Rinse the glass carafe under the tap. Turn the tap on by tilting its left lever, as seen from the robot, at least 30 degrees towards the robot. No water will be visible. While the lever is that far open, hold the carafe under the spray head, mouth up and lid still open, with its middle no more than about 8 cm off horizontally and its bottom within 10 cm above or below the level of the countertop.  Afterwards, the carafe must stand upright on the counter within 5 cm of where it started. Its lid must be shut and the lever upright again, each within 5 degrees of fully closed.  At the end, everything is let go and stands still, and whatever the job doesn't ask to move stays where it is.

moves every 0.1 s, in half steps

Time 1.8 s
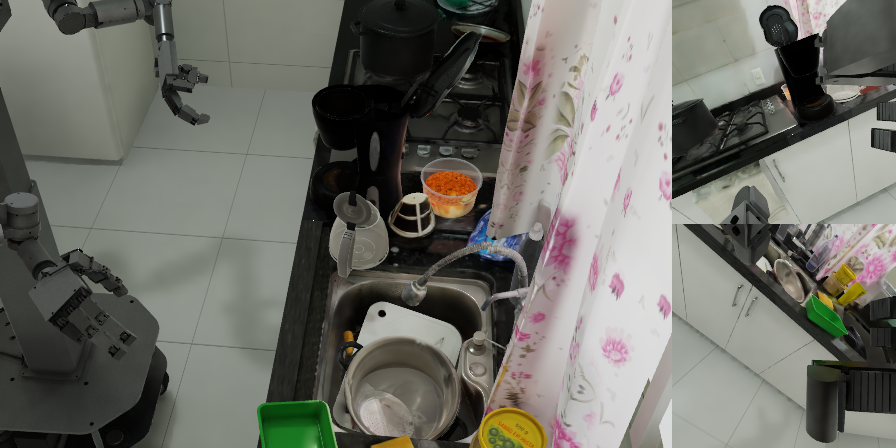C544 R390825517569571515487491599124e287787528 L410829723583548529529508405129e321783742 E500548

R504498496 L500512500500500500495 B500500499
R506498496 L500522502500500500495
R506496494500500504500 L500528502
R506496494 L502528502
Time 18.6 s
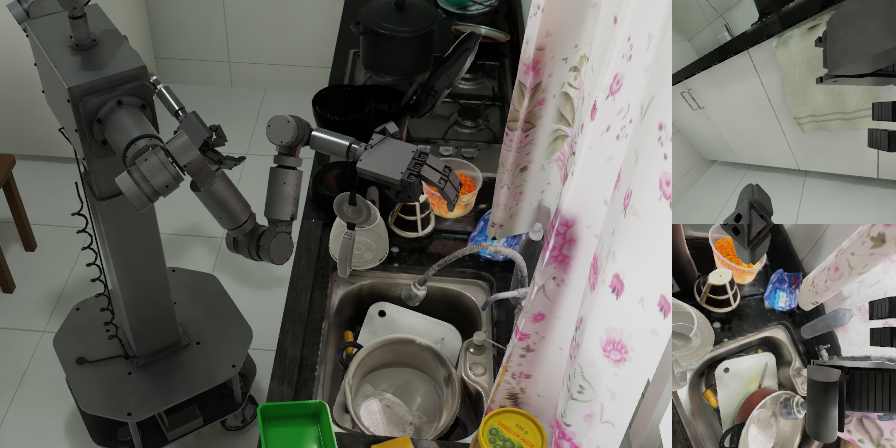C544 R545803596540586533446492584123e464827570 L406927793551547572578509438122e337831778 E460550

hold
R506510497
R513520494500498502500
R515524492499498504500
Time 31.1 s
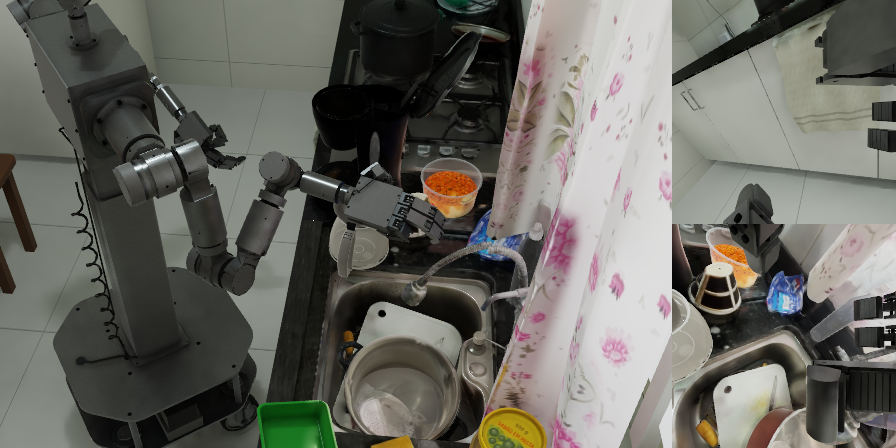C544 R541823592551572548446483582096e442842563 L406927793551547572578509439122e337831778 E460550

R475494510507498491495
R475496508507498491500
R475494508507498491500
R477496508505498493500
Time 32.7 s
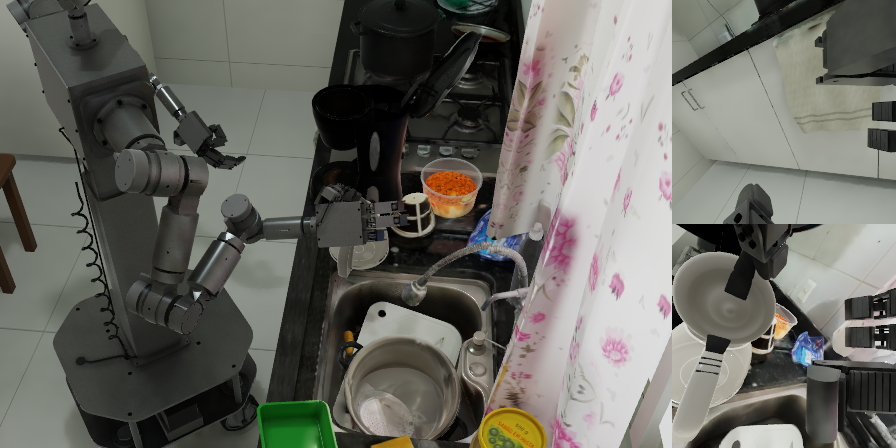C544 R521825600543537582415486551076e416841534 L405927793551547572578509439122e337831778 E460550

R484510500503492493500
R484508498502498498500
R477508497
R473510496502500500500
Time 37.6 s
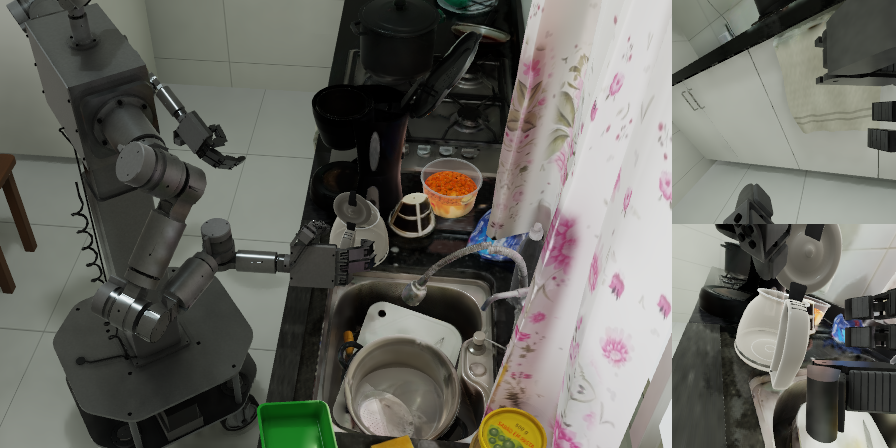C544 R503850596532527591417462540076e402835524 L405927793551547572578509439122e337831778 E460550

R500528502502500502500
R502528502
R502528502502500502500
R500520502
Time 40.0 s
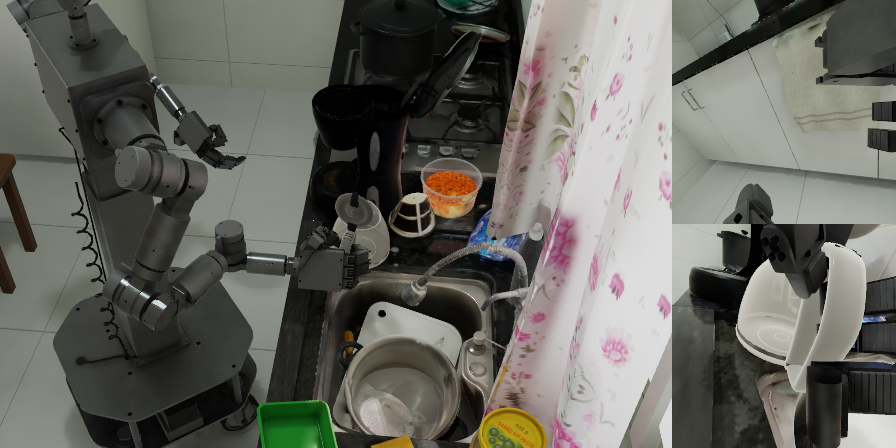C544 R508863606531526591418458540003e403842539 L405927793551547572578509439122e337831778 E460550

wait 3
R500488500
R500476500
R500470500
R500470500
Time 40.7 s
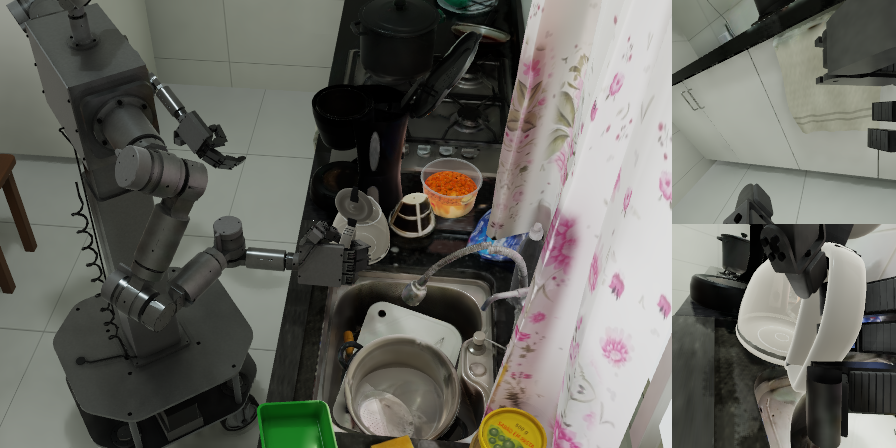C544 R507858606531527591418458540003e402842538 L405927793551547572578509439122e337831778 E460550

R500482500
R500496500
hold
hold
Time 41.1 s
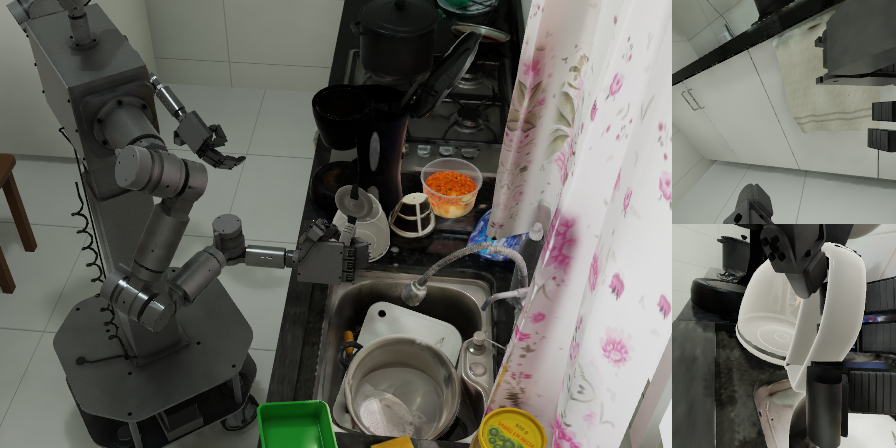C544 R507857606531527591418458540003e401842538 L405927793551547572578509439122e337831778 E460550

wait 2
R498498488498510498500
R496498476498520498500
R496498472498524500500
R498500484498514500500
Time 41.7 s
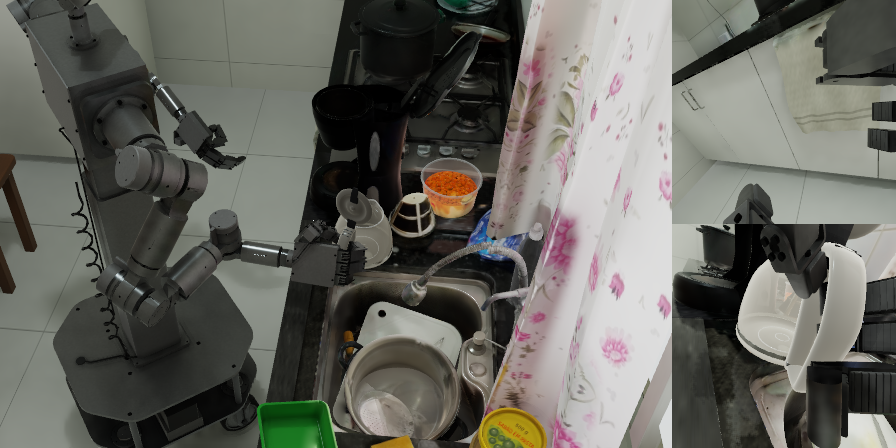C544 R507856602542528586424460550003e398843543 L405927793551547572578509439122e337831778 E460550

R498500484498514498500
R496498476496520499500
R496498472498524500500
R498498484500514500500
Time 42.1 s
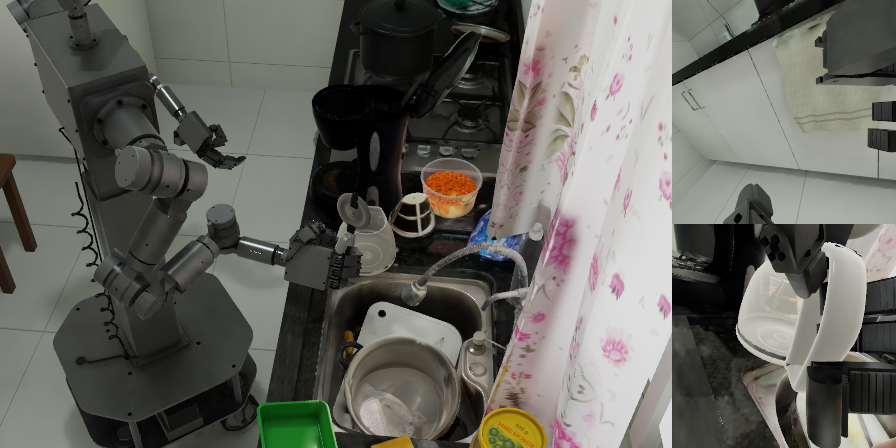C544 R506856598553529579431461561003e395845550 L405927793551547572578509439122e337831778 E460550

R498500484498514500500
R498500476496520499500
R498500474496524499500
R500500474498524498500
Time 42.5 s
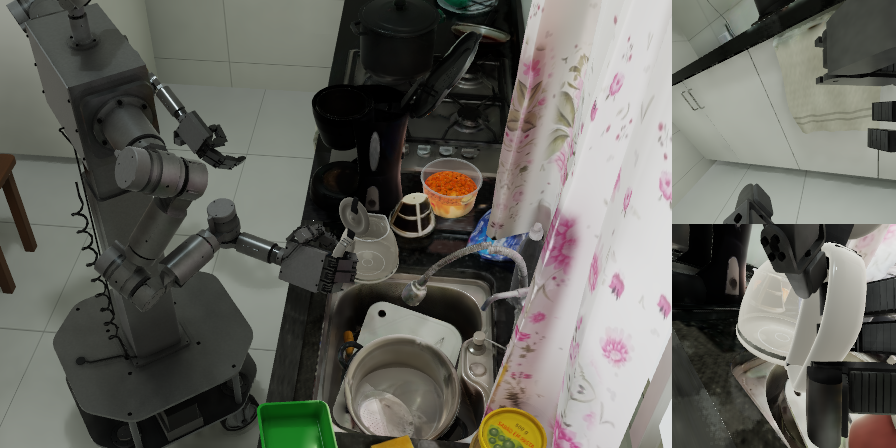C544 R506856593564531570440463571003e393846556 L405927793551547572578509439122e337831778 E460550

R502502473498522500500
R504502473496522501500
R504502483498514498500
R506502485500508498500
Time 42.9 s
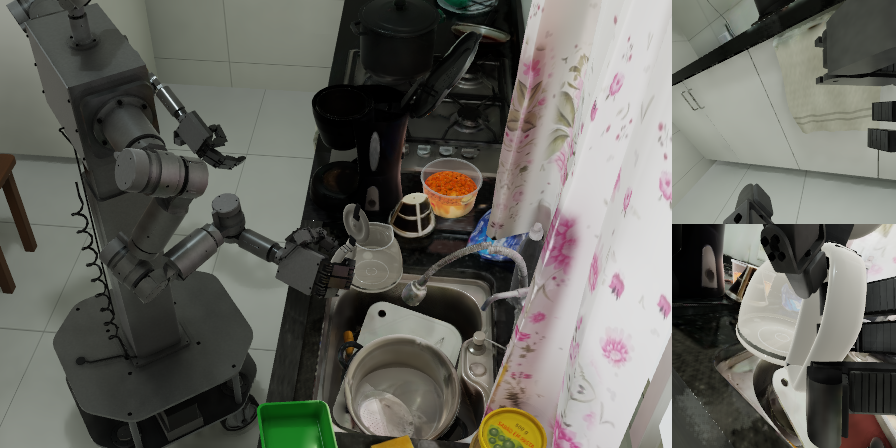C544 R506857589573532561450464579003e394846563 L405927793551547572578509439122e337831778 E460550

R509506478500508500500
R510508474500508500500
R510508474500508500500
R510508474500508500500
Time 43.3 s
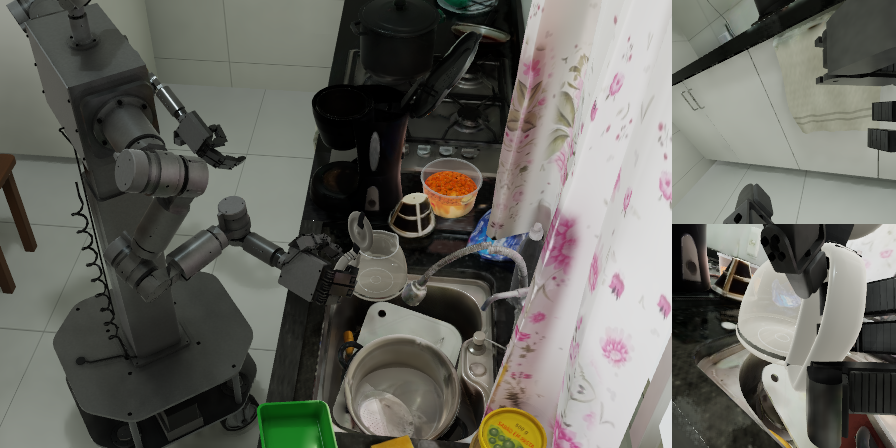C544 R509858584576532557454464581003e395847563 L405927793551547572578509439122e337831778 E460550

R507506481500508500500
R509506480500506500500
R513506478500506500500
R513508476500508500500
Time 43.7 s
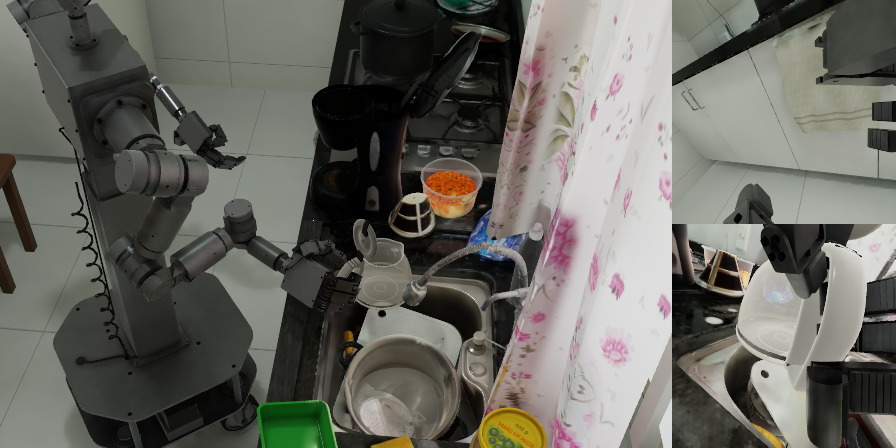C544 R511859579579532553458464584003e397847564 L405927793551547572578509439122e337831778 E460550

R513508476500508500500
R513508476500508500500
R511506482500506500500
R509504482
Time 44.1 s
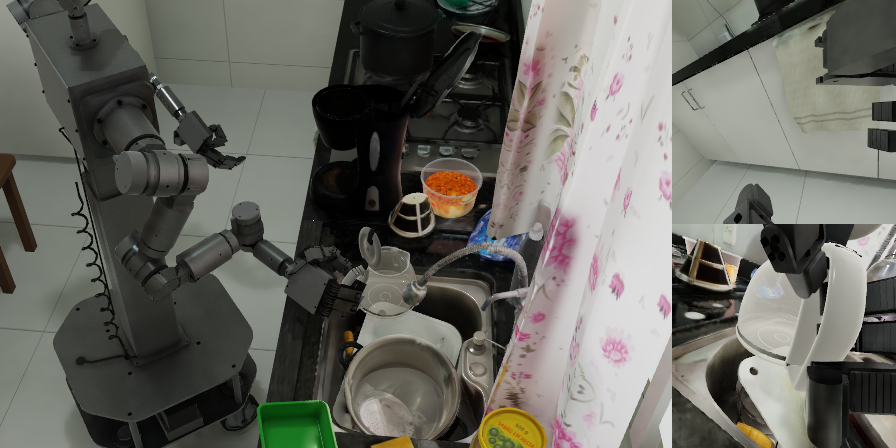C544 R513861575581532549463464585003e400847564 L405927793551547572578509439122e337831778 E460550

R507504481
R507504481
R508502485
R506502485
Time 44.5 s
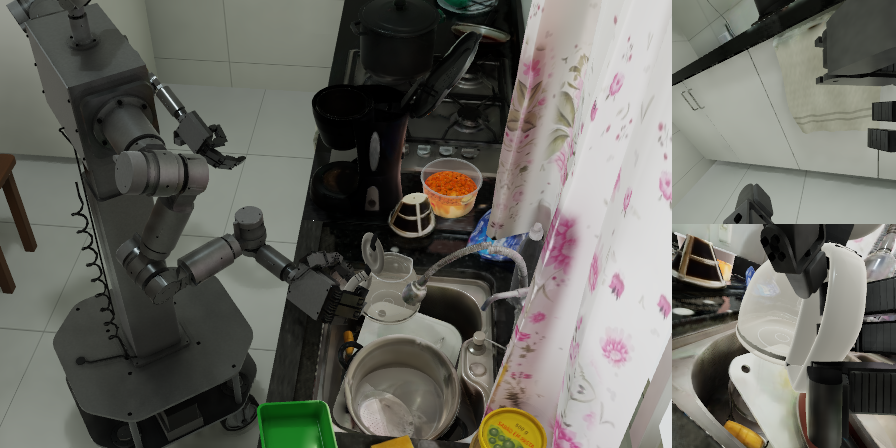C544 R515861571581532549463464586003e401847562 L405927793551547572578509439122e337831778 E460550

R504502485
R504502485
R504502487
R504502489
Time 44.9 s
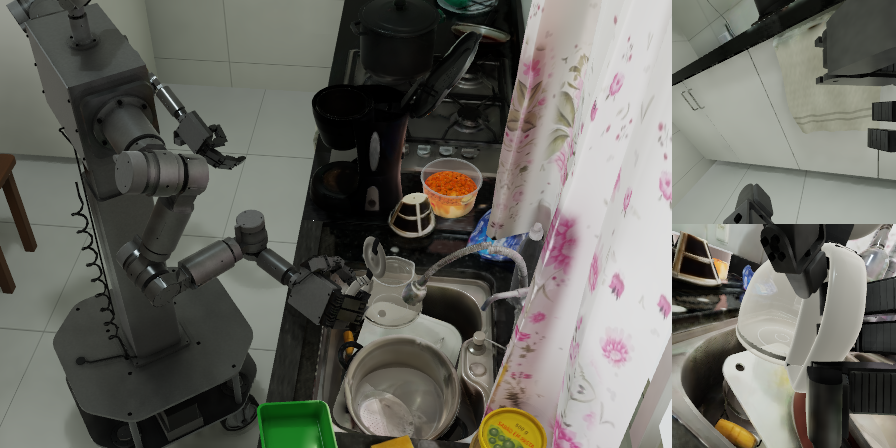C544 R515862568581532549463464586003e401847560 L405927793551547572578509439122e337831778 E460550

R505502491
R503500493
R501500492
R501502492
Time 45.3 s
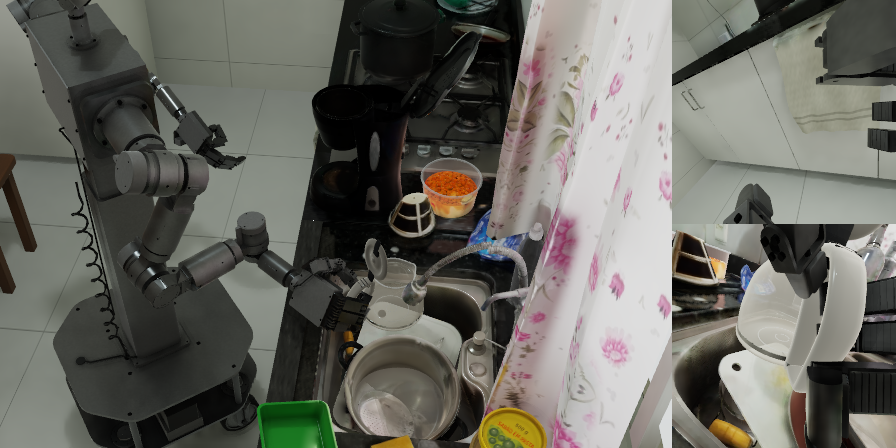C544 R516862566581531549463464586003e401847559 L405927793551547572578509439122e337831778 E460550

R503502493
R503502493
R501500494
R501500496
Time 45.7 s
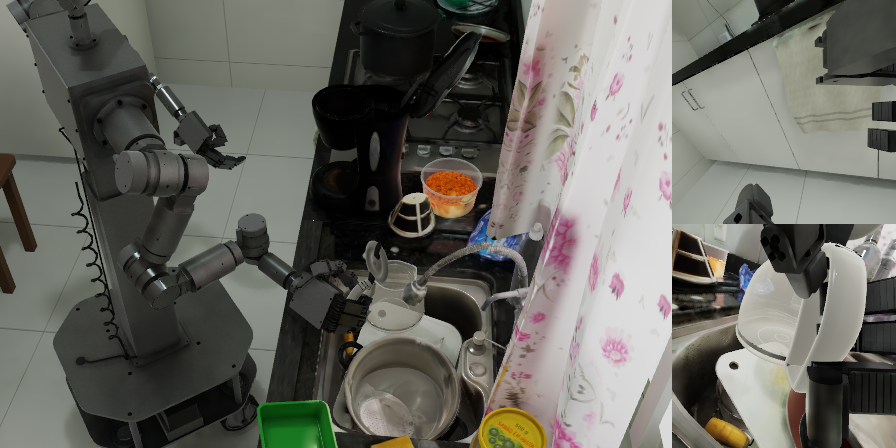C544 R516862565581532549463464586003e401847558 L405927793551547572578509439122e337831778 E460550

R501500496
R501502496
R501502496
R501502494
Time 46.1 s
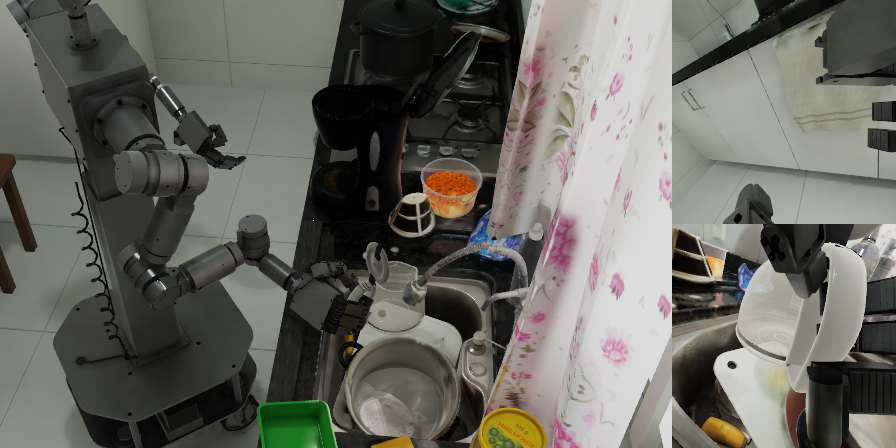C544 R517862564581532549463464586003e401847558 L405927793551547572578509439122e337831778 E460550

R501500496
R501500496
R501502496
R501502496
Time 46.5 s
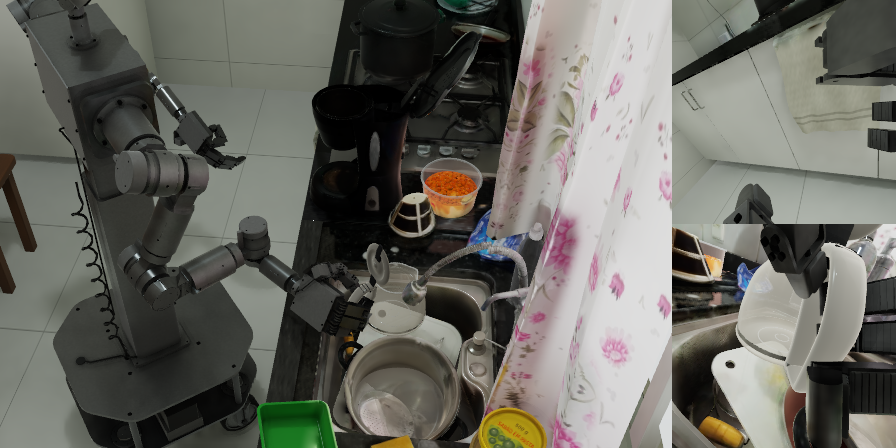C544 R517862563581532549463464586003e402847557 L405927793551547572578509439122e337831778 E460550

R501500496
R501500496
hold
hold
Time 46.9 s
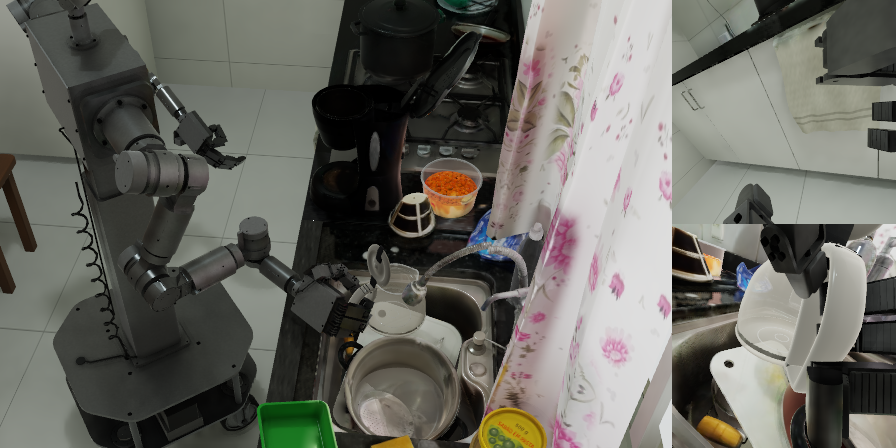C544 R517862563581532549463464586003e402847557 L405927793551547572578509439122e337831778 E460550

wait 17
R496500511
R491498524
R490498528
R491500524
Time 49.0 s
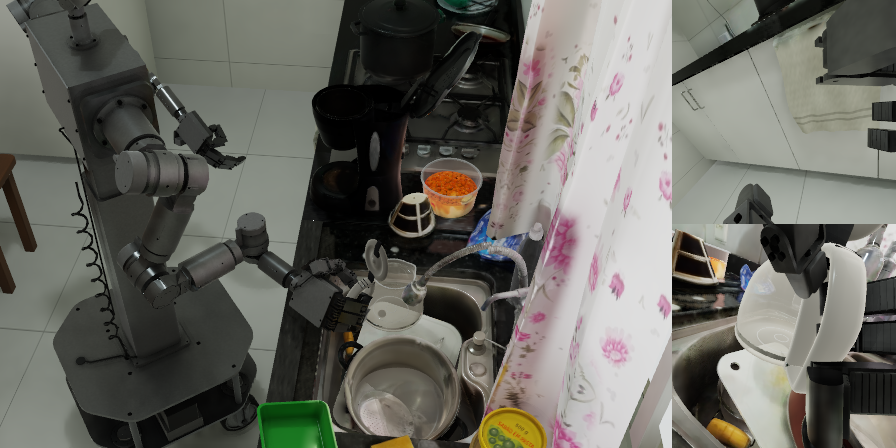C544 R516861567581532549463464586003e401847559 L405927793551547572578509439122e337831778 E460550

R491500524
R492498526
R492498526
R491498524500502502500
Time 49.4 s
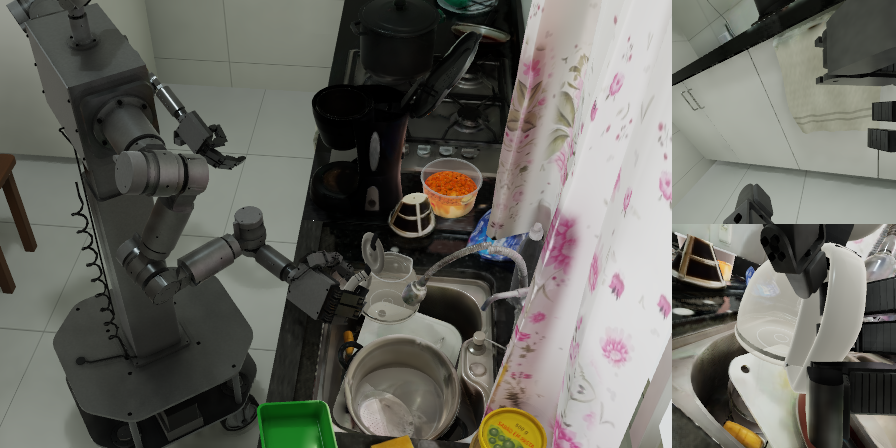C544 R514861572582532548463464586003e400847563 L405927793551547572578509439122e337831778 E460550

R489498524500498502500
R490496526
R487494524500494500500
R487494524500494500500
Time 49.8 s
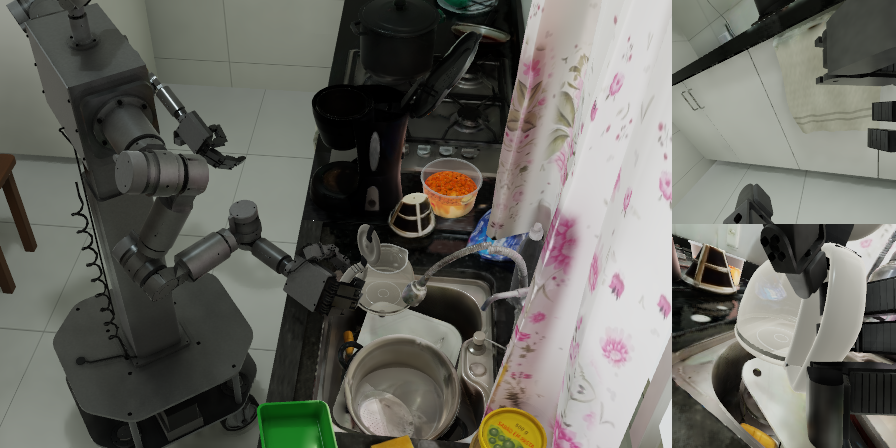C544 R512860577580532551461464585003e399847564 L405927793551547572578509439123e337831778 E460550

R489496522500496500500
R489494522500492500500
R487494522500490500500
R487494522500490500500
